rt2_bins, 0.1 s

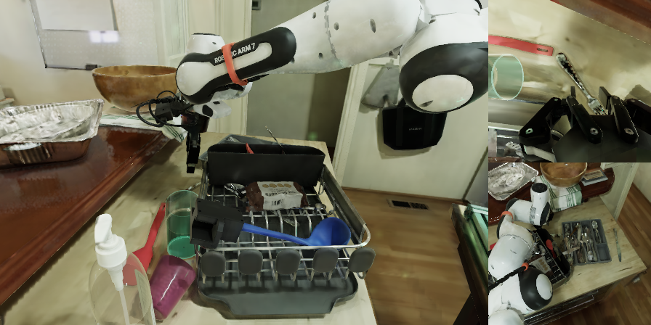R 822 20 82, 14 7 -99, 59 -81 3, 42. Camera 396 604 454, 36 -82 -45, -91 -42 4

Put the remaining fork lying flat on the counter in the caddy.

0 128 128 126 129 127 128 128
